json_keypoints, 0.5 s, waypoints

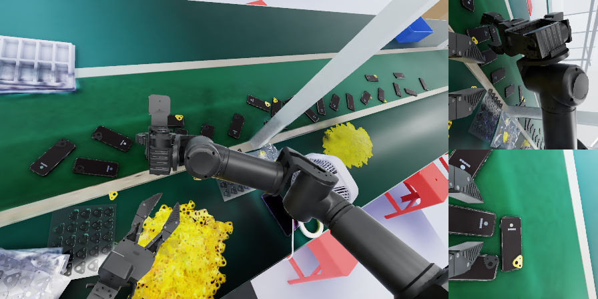R 601 17 28, 53 -14 -84, -26 -97 0, 64. L 374 68 126, 63 -74 -24, -76 -65 0, 42. Camera 297 162 691, 26 -46 -85, -38 -86 34
{"right": {"points": [537.6, 34.5, 128.1, 612.3, 58.1, 27.9, 590.4, -23.4, 27.9]}, "left": {"points": [298.5, 157.0, 154.2, 350.4, 48.2, 125.8, 397.5, 88.1, 125.8]}}

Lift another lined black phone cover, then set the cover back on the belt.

{"right": {"points": [538.1, 35.8, 112.5, 607.4, 39.4, 12.1, 595.6, -3.1, 12.2]}, "left": {"points": [298.5, 156.8, 154.3, 350.3, 48.0, 125.8, 397.4, 87.8, 125.8]}}
